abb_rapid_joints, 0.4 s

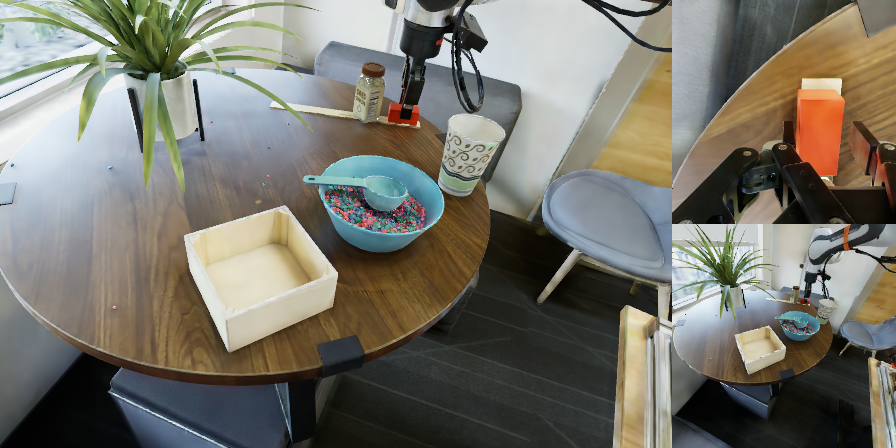R joints -14 34 -8 -80 5 115 -50, 673 -257 33, 0 -2 -100, -44 90 -2, 45. Camera 422 517 419, 32 -67 -67, -85 -51 11
MoveAbsJ [-14.3,33.6,-8.4,-80.0,4.5,115.2,-50.2], vmax, fine, tool0;
g_MoveTo 44.9;

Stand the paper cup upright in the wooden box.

MoveAbsJ [-14.6,34.0,-8.3,-78.5,5.7,113.6,-50.8], vmax, fine, tool0;
g_MoveTo 46.2;
